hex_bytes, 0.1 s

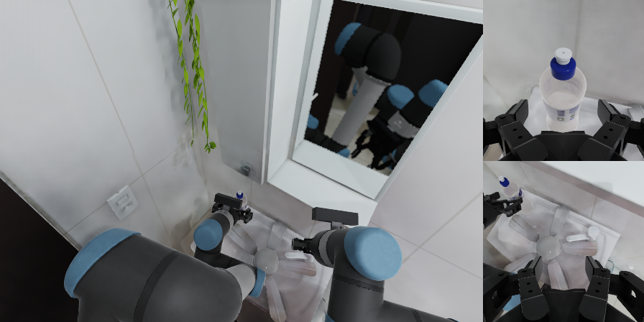R 180 621 291, -7 89 44, 99 12 -9, 54. L -16 826 550, 28 61 74, 94 -1 -35, 85. Camera 958, 0 72 70, 100 0 0

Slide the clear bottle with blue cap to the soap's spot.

8008008008008008005D48037FE85C800800800000
